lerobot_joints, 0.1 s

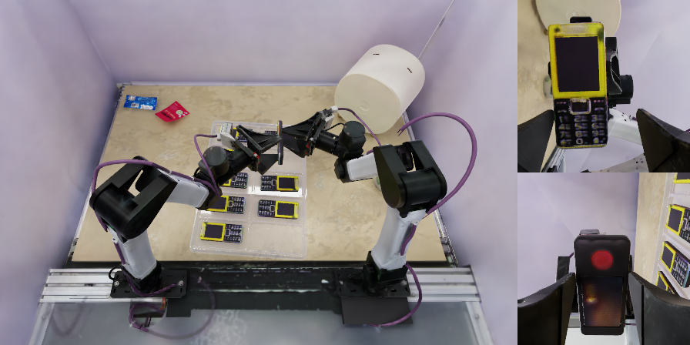R joints 10 113 46 66 -52 90, 393 -75 169, 47 88 -1, -2 0 -100, 55. L joints -37 106 40 67 11 -90, 341 -42 186, 66 -75 1, 0 1 100, 86. Camera -111 11 859, 48 -1 -88, 0 -100 1
{"right_j1.pos": 10.3, "right_j2.pos": 112.9, "right_j3.pos": 46.2, "right_j4.pos": 66.0, "right_j5.pos": -51.7, "right_j6.pos": 90.1, "right_grip.pos": 63, "left_j1.pos": -37.5, "left_j2.pos": 105.7, "left_j3.pos": 39.8, "left_j4.pos": 67.2, "left_j5.pos": 11.3, "left_j6.pos": -90.3, "left_grip.pos": 99}

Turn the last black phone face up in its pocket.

{"right_j1.pos": 10.3, "right_j2.pos": 112.9, "right_j3.pos": 46.2, "right_j4.pos": 66.0, "right_j5.pos": -51.7, "right_j6.pos": 90.1, "right_grip.pos": 48, "left_j1.pos": -37.6, "left_j2.pos": 107.8, "left_j3.pos": 40.4, "left_j4.pos": 67.0, "left_j5.pos": 10.6, "left_j6.pos": -90.4, "left_grip.pos": 100}
